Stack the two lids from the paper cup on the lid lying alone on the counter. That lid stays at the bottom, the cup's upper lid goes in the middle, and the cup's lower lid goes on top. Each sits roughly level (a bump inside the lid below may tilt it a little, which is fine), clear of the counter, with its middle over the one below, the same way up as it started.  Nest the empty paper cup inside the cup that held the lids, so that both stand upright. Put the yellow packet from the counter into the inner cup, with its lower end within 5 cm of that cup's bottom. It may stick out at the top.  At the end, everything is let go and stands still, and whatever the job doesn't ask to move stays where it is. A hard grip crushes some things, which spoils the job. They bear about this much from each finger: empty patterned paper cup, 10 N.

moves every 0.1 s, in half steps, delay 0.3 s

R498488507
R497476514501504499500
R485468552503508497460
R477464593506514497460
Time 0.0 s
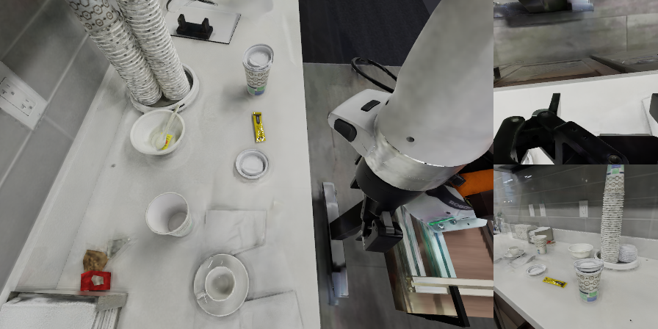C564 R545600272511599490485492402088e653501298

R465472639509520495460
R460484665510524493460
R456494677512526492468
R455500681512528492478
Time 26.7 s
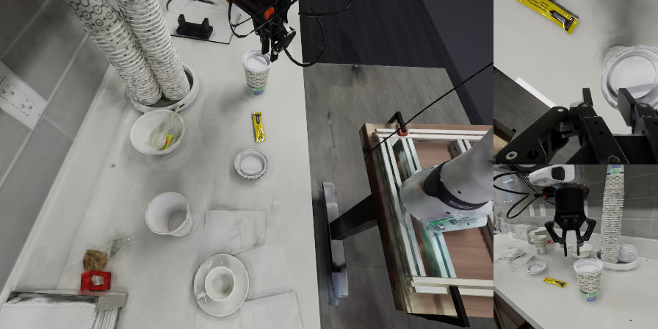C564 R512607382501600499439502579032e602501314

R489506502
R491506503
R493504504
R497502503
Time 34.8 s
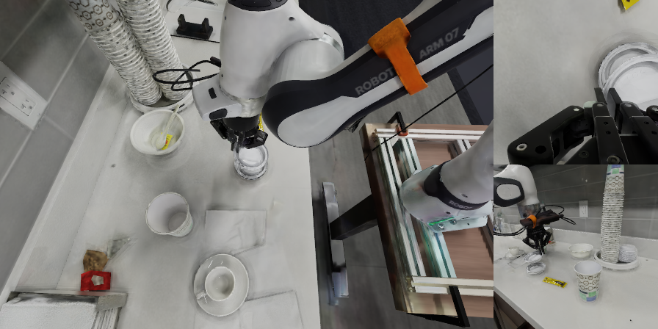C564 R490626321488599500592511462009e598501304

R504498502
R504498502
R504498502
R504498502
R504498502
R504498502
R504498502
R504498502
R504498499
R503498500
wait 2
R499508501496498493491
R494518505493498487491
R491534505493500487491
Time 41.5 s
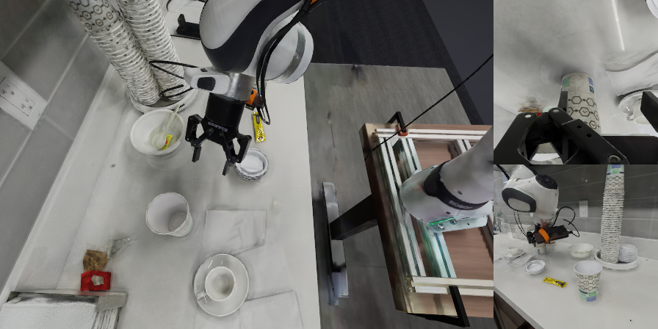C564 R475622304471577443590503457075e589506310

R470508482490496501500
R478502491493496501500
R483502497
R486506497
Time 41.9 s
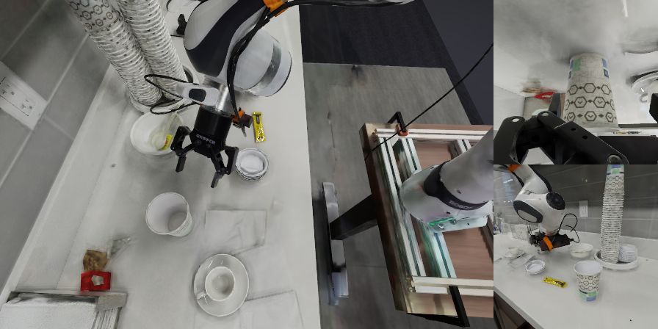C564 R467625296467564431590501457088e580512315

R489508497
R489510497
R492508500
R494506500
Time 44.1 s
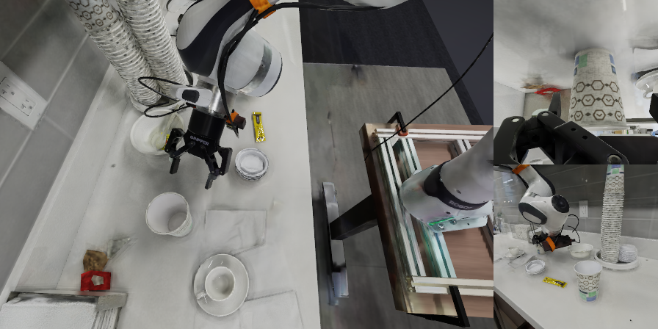C564 R463625295467561428591501459088e577514316

hold
hold
hold
hold
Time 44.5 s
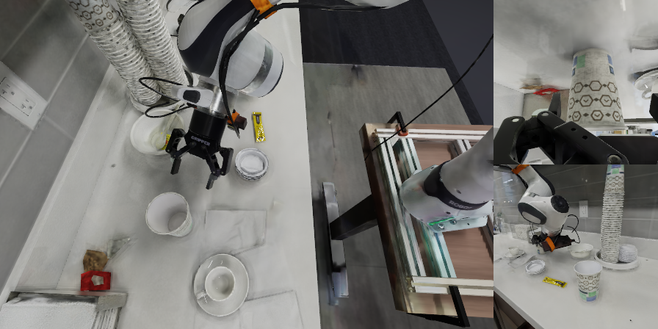C564 R464625295467562428591501459088e578514316

hold
R493504493
R486508485
R483516472
R477522464
R472528461
R468534459
R463534458
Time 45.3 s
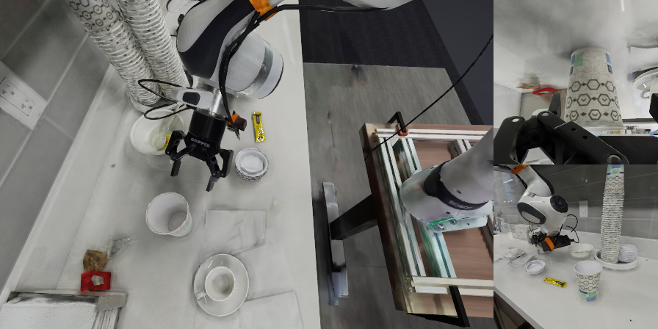C564 R464625293468562428592501460088e578514316

R459530456
R455524454
R452518457
R454514469
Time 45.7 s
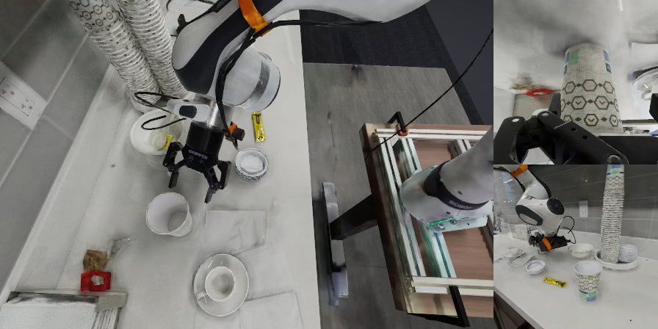C564 R463628287469562428592500461088e576515314

R457512474
R458512479500506500500
R460512480500506500500
R461512482499506499500
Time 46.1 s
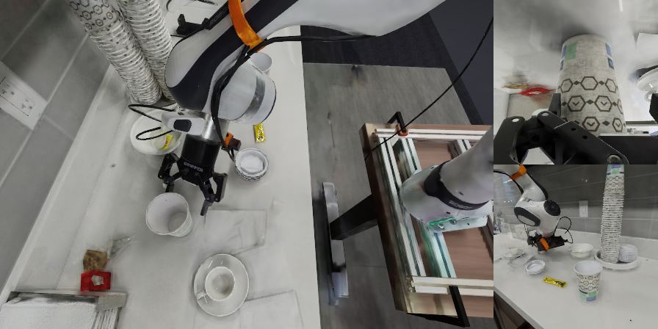C564 R461629281469562428592501461088e574516312

R461512482499506499500
R461512482499506499500
R464512484499506499500
R468512486499506499500
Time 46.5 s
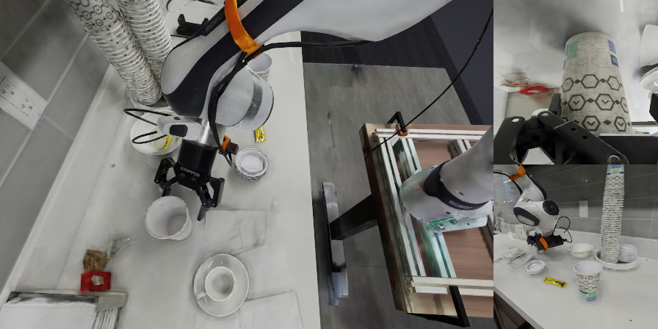C564 R459629278469562428592501461088e573516311

R472512490499506499500
R472512493499506501500
R473512495499506501500
R473512495
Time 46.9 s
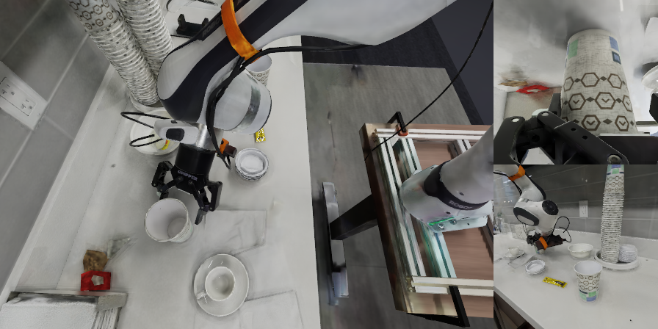C564 R459629276469563428592501461088e573517311

R475512496
R475512496
R477512496
R482508498
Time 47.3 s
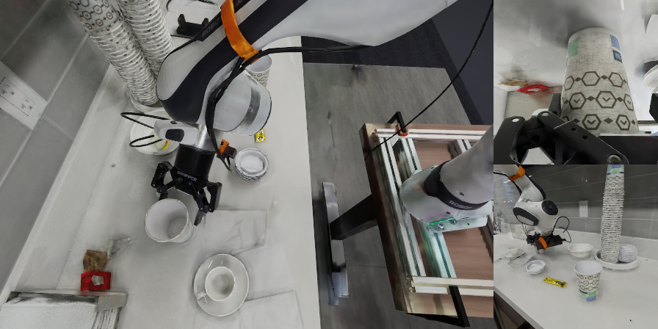C564 R458629276469562428592501460088e573517311

R487504501
R493500504
R498496504
R503496503
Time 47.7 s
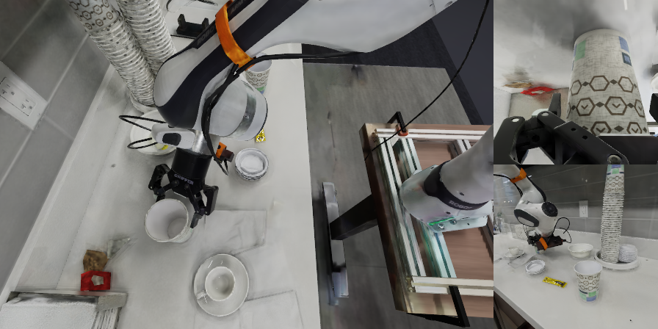C564 R456630275467562429591501459088e571518311

R504496502
R506496500
R507496499
R507498499
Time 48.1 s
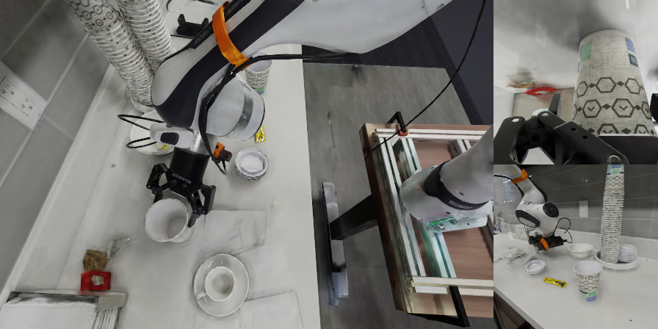C564 R454631275467562429591501459088e570519312

R507498499
R506498500
R506498500
R506498500
R506498500
R506498500
R506498500
R506498500
R506498500
R506498500
R506498500
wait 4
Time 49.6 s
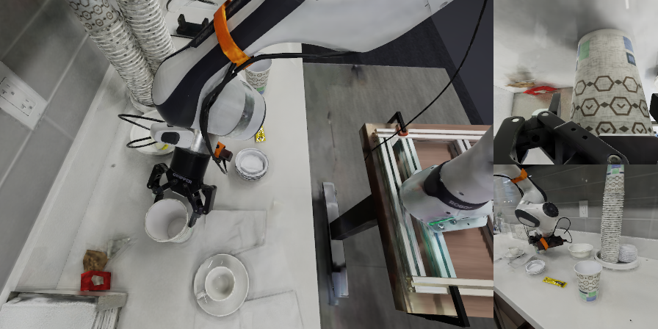C564 R455630275467562429591501459088e571519312

hold
R499500496
R499500490
R499502484
R498502480
R498502480
R496502481
R496502487
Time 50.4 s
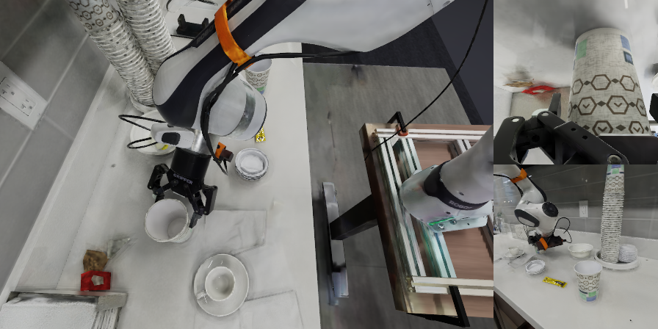C564 R456630275467562428591501459088e571518311

R495502491
R495502494
R493502495
R493502495
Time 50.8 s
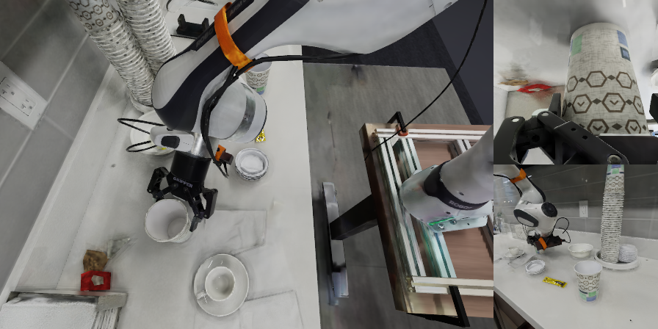C564 R456630273468561428592500460088e571518311

R493502495
R493502498
R494502500
R496502501
R497502503
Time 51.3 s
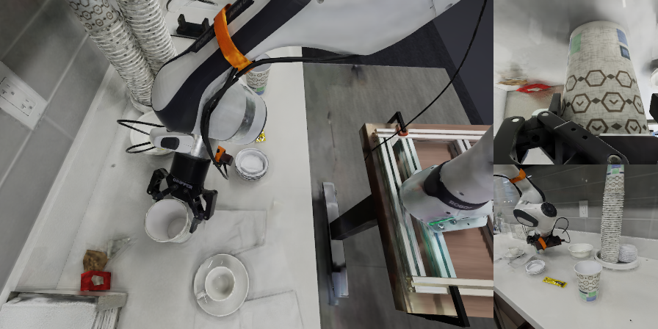C564 R456630272468562428591500460088e571518311

hold
hold
hold
R499502501500500500495
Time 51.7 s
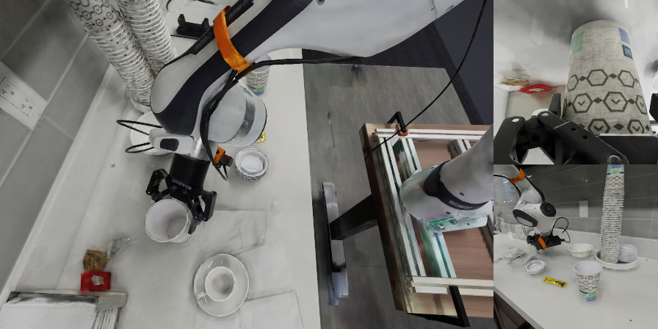C564 R455630272467562429591501459088e571518310

R499502501500500500495
R500500500500500500495
hold
hold
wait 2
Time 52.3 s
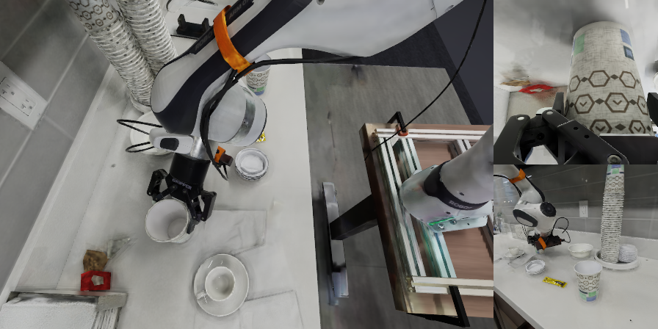C564 R455630272467562429591501459083e571518310

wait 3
R500492500
R500484500
R501462504
R503440509
R516430532
R531430554
R540444561
R551456573499496496500
R556466579499496496500
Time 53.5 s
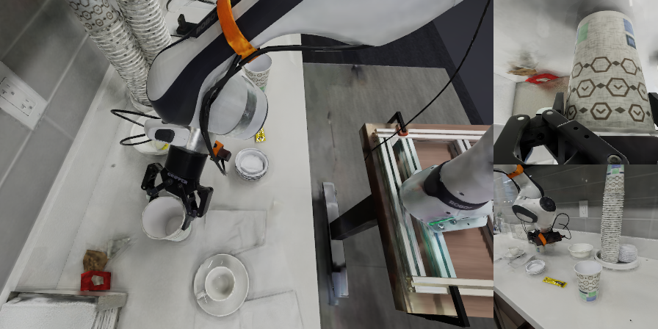C564 R454623274465562429590502457083e574516310

R559470584500494494500
R551478564500494494500
R550478563499494496500
R551476564500494497500
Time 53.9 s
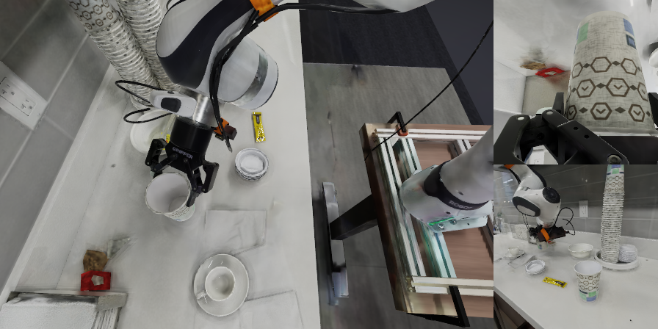C564 R458616285464561430590502457083e579512311

R554474573500494497500
R547478560
R549476564
R550476566501494499500
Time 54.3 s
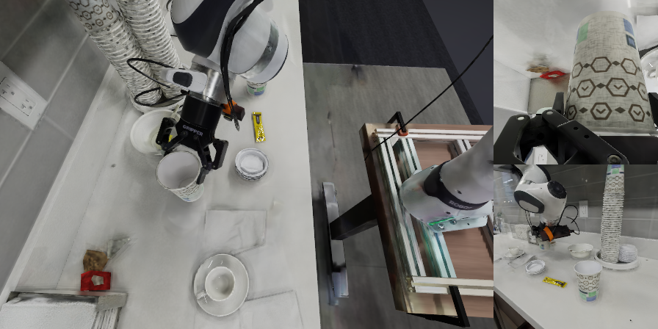C564 R462613296465562429590501457083e583510313

R554474576501494499500
R547480560500494500500
R549478564500494500500
R550478566500492500500
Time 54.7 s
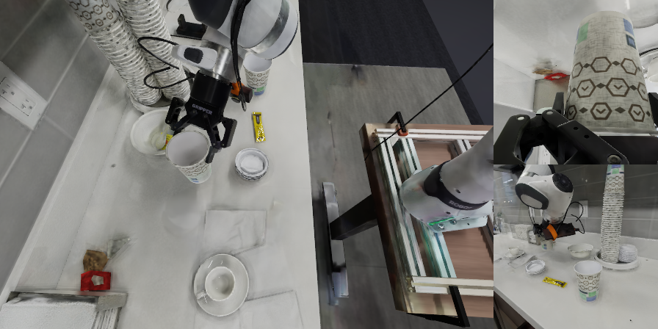C564 R466610305465562430590501456083e586509315

R552476574501492499500
R544480560500492500500
R541478565500494500500
R540476569501492501500
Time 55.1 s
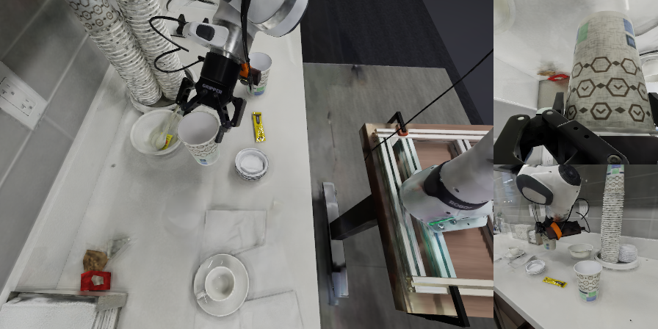C564 R472607317465562429590500456083e589507317

R541474579501492501500
R533478565501492501500
R536476568501492501500
R536476571500492500500
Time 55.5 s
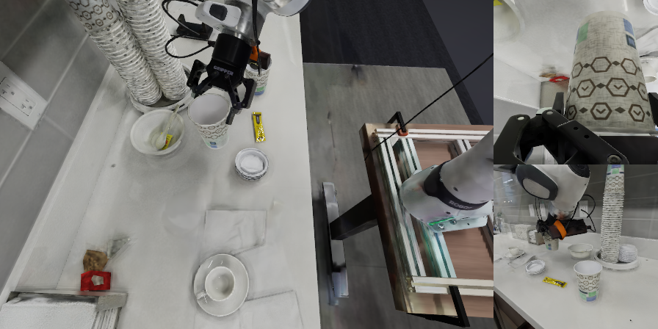C564 R477604327465562429590500456083e591506319

R541474579501492499500
R534478566500492500500
R533480571500492500500
R534482575500492500500
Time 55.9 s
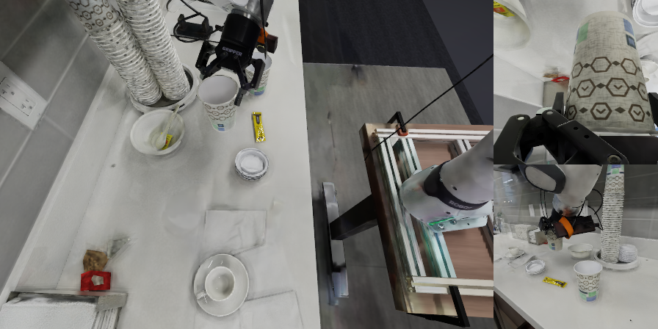C564 R481600337465562429590500456083e593506321

R536482583501492499500
R530488570501492499500
R528490575500492500500
R531490578500492500500
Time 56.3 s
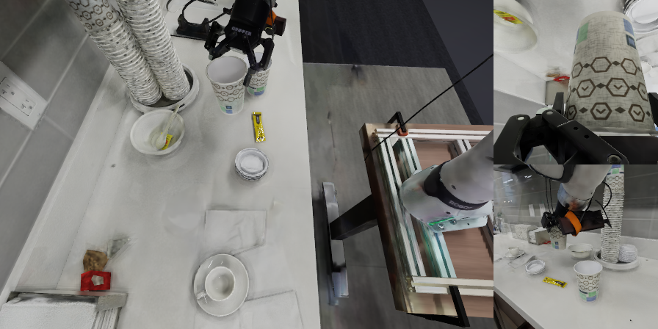C564 R486596347465562430590501456083e594506323

R535488588500492500500
R528494575500492500500
R528492577500492500500
R531494580501490499500
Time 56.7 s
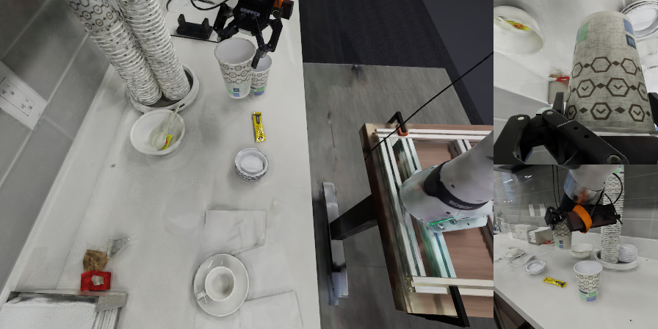C564 R491592357464562430589501455083e595507326

R535492590500490497500
R528496575500490497500
R531502580499492499500
R531508580499492499500
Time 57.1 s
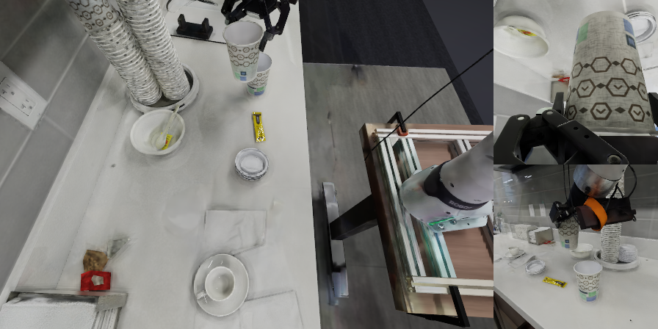C564 R495589367464562430589501455083e595509330

R532512582501492499500
R530512573501492499500
R525522562501490499500
R519530547499490499500
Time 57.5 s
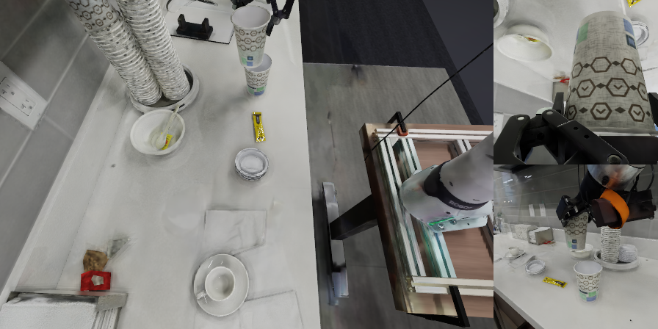C564 R499587377464562430589501455083e594512335

R517536539499490499500
R516536532499492499500
R516534529500492497500
R516528526500492497500
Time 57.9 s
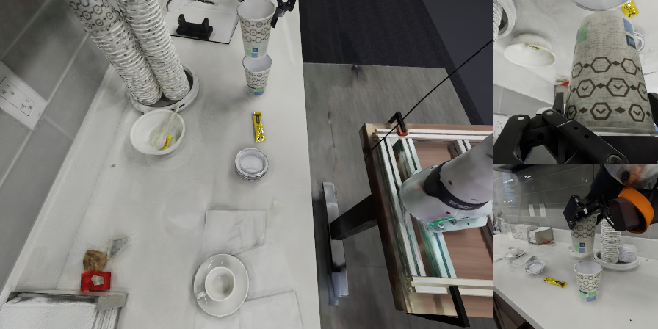C564 R502588385464562430590501456083e593515339

R513526520501492499500
R512526516500492500500
R512530513500492500500
R512526513500492500500
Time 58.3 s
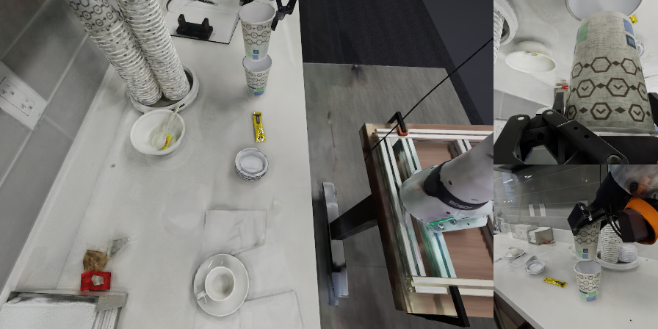C564 R502591388465562430590501456083e592517341

R512522513500494500500
R512518513501494499500
R511514512
R511512512501494499500
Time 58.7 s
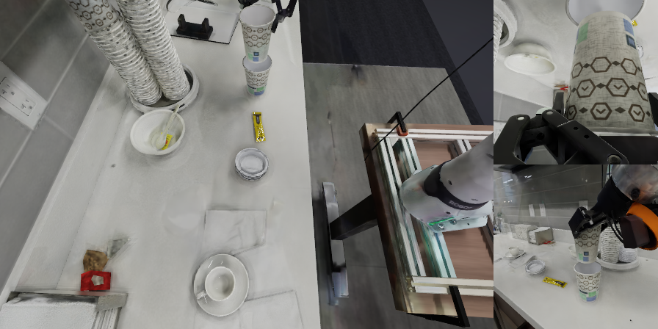C564 R503593388465562429590501456083e591518342

R511512512
R510512510
R505508506
R501504501
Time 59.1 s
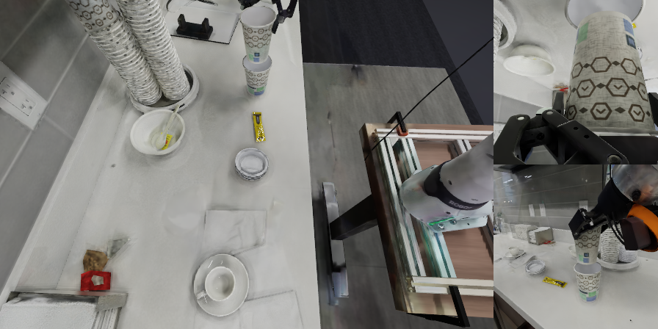C564 R503594389466562430590501457083e591518343

hold
R497498497
R499496499
hold
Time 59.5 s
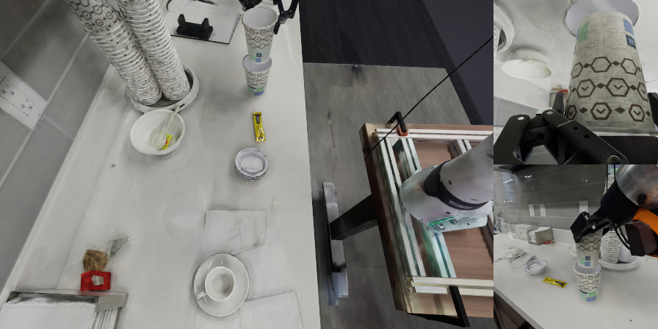C564 R504596390467562429591501459083e591519344

hold
hold
hold
hold
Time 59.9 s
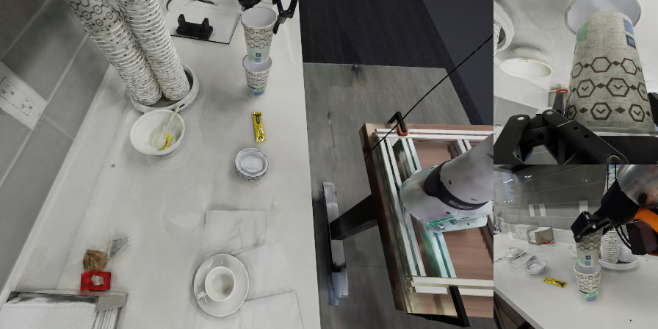C564 R504595390468562429591501459083e591520344

R497514500
R493526501
R494552503
R494572503
R493564504
R494564503
R494558503
R496548501
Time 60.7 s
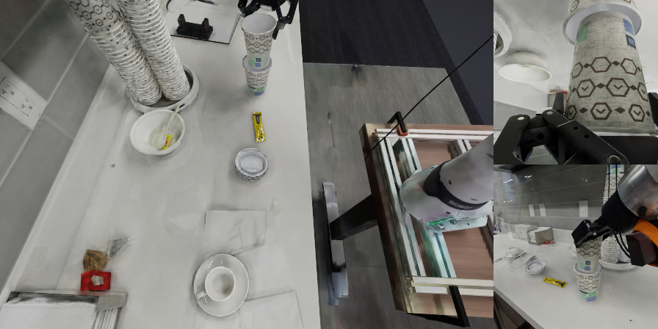C564 R504601390468562428591499459083e590521346

R497546500
R497542500
R499538499
R499532499
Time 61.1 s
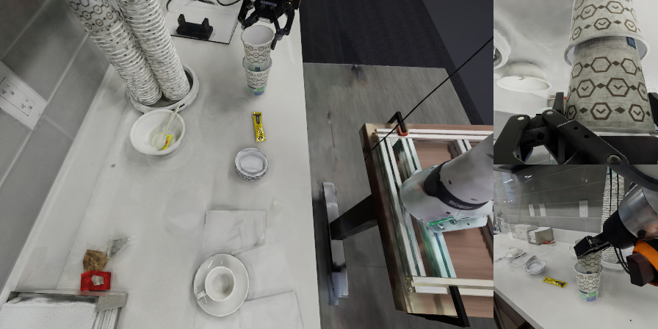C564 R504608390469561427592499460083e588524348

R497528497
R497528497
R499528499
R502526496
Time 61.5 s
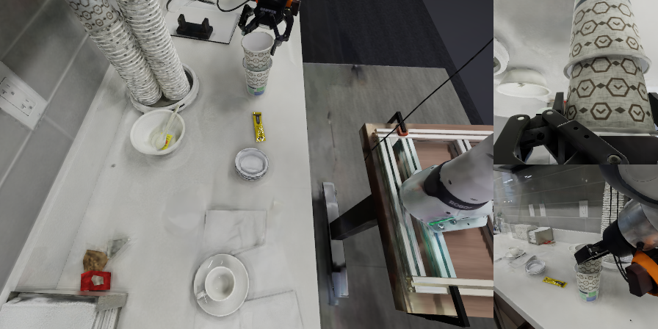C564 R504612390469561427592499460083e587525348

R503524494
R503520494
R502514496
R500512497503502503505
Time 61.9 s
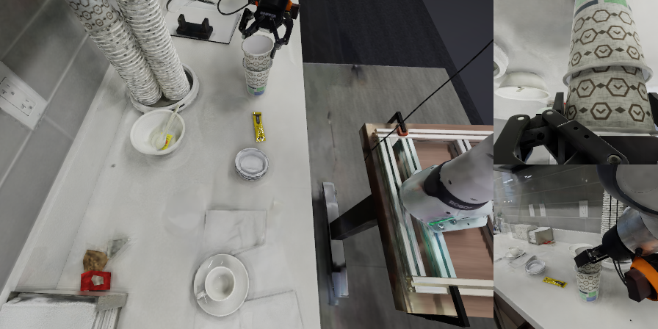C564 R504615390469561427592499460083e587526349

R500510497503502503505
R499510499
R500508497
R499502496
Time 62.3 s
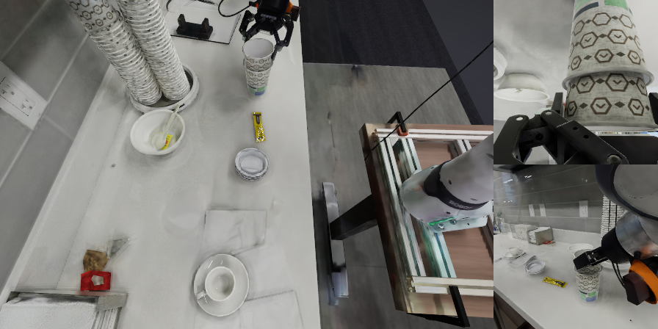C564 R504616390469561427592499460086e587526349

R499498496
R497492497
R499490499
R499492499
